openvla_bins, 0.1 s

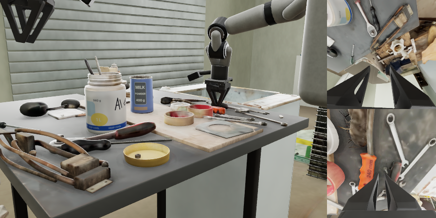R 185 -16 979, -2 96 29, 50 -24 83, 15. L -244 -130 503, -18 97 19, 15 21 -97, 49. Camera 221, 0 -98 -22

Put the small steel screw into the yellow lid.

129 129 129 128 128 128 41 128 128 128 128 128 128 141
